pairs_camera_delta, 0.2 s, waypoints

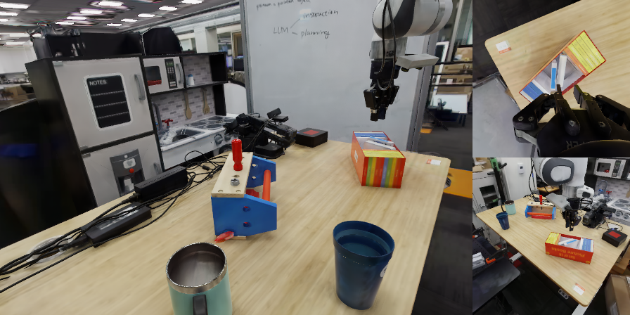R 442 -128 801, 6 93 36, -87 23 -44, 32. Camera 386, -6 -93 -36

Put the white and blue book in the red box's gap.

done
